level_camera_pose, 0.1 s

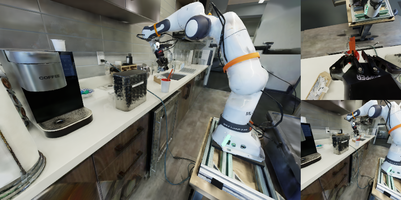R 142 140 991, 47 83 -29, -63 9 -77, 35. Camera 354, 2 40 91, 100 -5 0
R536535498547583471437509423035

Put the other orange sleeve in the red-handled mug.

R536534498547584472436510423035
